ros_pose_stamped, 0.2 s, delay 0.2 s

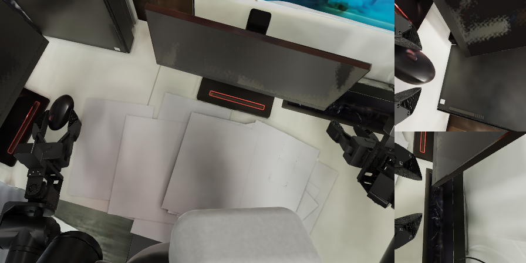R 450 -267 172, 64 16 -75, 4 -98 -17, 57. L 334 485 111, 92 22 -33, 26 -96 8, 64. Camera 146 54 1129, 21 5 -98, 22 -98 0
right_pose: {position: {x: 0.4496, y: -0.2668, z: 0.1725}, orientation: {x: -0.937, y: 0.010, z: -0.339, w: 0.087}}
right_gripper: {position: 0.0567}
left_pose: {position: {x: 0.3342, y: 0.4846, z: 0.1113}, orientation: {x: -0.804, y: -0.129, z: -0.579, w: 0.047}}
left_gripper: {position: 0.0638}

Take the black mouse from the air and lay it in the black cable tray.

right_pose: {position: {x: 0.4414, y: -0.2482, z: 0.1843}, orientation: {x: -0.939, y: 0.008, z: -0.322, w: 0.122}}
right_gripper: {position: 0.0574}
left_pose: {position: {x: 0.3358, y: 0.4612, z: 0.1251}, orientation: {x: -0.800, y: -0.110, z: -0.590, w: 0.021}}
left_gripper: {position: 0.0453}
